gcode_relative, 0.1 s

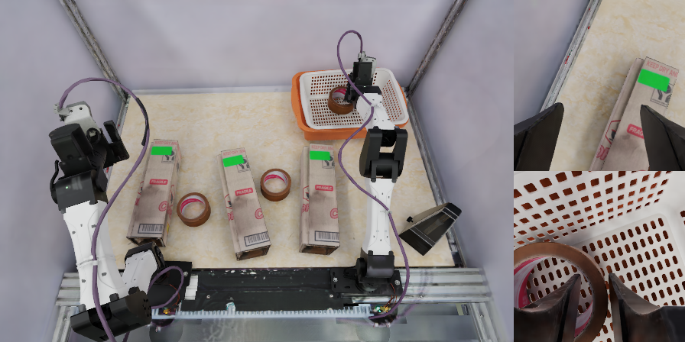R 661 -330 60, 75 -19 -63, -25 -97 0, 26. L 252 409 296, 82 34 -46, 38 -92 0, 73. Camera -176 -26 961, 49 5 -87, 5 -100 -3

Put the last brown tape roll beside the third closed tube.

T1 G91 G1 X0.0 Y0.0 Z0.0 A0.0 B0.0 C0.0 S0.0
T2 G91 G1 X0.0 Y0.0 Z0.0 A0.0 B0.0 C0.0 S73.6
